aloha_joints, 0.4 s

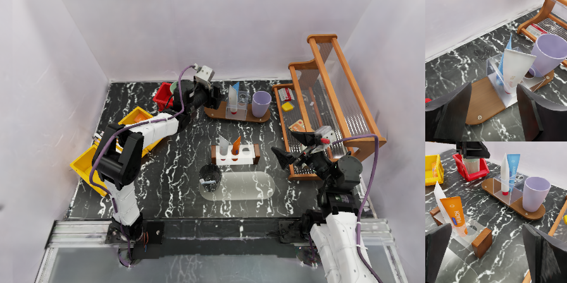R joints -6 27 15 15 -43 4, 245 -214 227, 80 60 5, 60 -80 -1, 90. L joints -27 111 74 28 12 -3, 494 7 192, 76 -63 -15, -63 -77 9, 55. Camera -123 11 849, 51 2 -86, 0 -100 -2
[-0.471, 1.933, 1.291, 0.480, 0.217, -0.052, 0.61, -0.101, 0.466, 0.271, 0.270, -0.747, 0.065, 1.00]

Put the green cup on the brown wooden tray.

[-0.406, 1.929, 1.534, 0.026, 0.065, 0.043, 0.61, -0.101, 0.466, 0.271, 0.270, -0.747, 0.065, 1.00]
